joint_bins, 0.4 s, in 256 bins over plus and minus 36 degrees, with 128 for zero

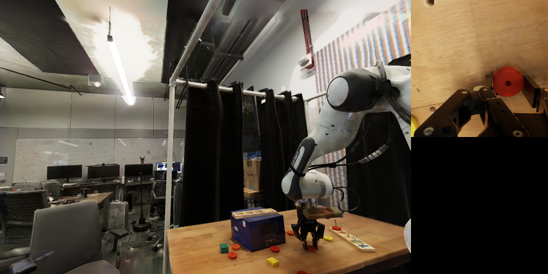R joints -22 9 0 -136 0 146 -4, 473 -196 11, 0 0 -100, 34 94 0, 36. Camera -63 498 392, 91 -40 14, -39 -92 -4

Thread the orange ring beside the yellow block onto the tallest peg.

127 117 127 134 126 111 127 1
